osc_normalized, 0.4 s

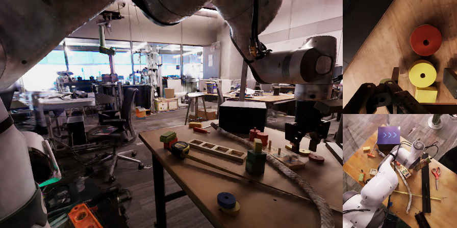R 738 -184 14, 1 -1 -100, -86 52 -1, 56. Camera 69 -308 265, 62 75 -22, 77 -64 -3

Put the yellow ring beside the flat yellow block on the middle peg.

[0.014, -0.010, 0.000, -0.011, -0.018, -0.001, 0.34]
